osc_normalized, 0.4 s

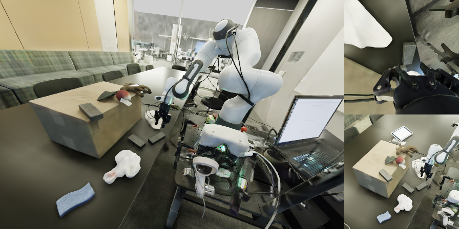R 390 -23 103, 2 46 -89, -88 43 21, 69. Camera 196 563 595, 17 -83 -53, -95 -29 15

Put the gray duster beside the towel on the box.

[-0.003, 0.001, -0.003, 0.000, 0.000, 0.000, -0.57]
